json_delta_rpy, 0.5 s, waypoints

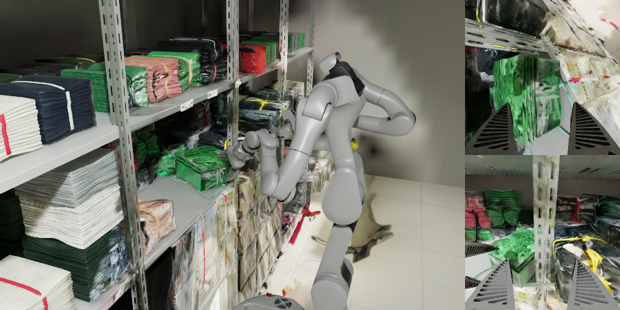R 361 -264 227, 94 -2 -35, -2 -100 0, 119. L 475 -75 116, 64 -42 -64, -53 35 -77, 113. Camera -263 1664 870, 35 -87 -34, -93 -37 0

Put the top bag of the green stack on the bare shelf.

{"left": {"position": {"x": 50.0, "y": -35.6, "z": -22.6}, "rotation": {"roll": 0.1, "pitch": -0.2, "yaw": 0.0}}}
